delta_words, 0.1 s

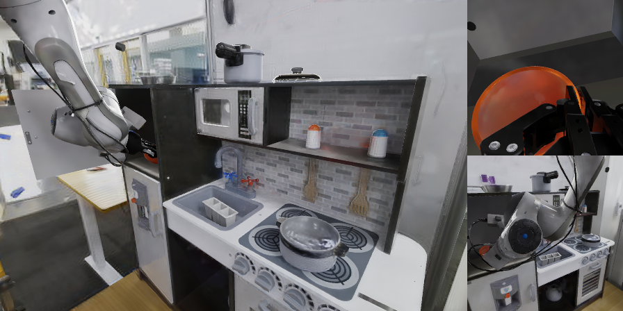R -263 231 821, 58 44 68, 68 21 -71, 9. Camera 360, 0 29 96, 100 1 0

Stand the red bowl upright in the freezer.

R down 3 near 3 tipnear 1 ccw 1 open 19
